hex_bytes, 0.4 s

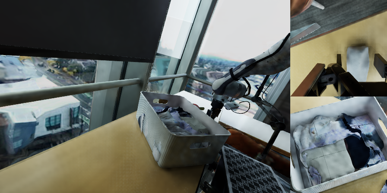R 566 390 856, 1 100 -2, -81 -1 -59, 58. Camera 408, 9 35 93, 97 -25 0

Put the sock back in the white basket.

8037F97FC7F880A80AFFE
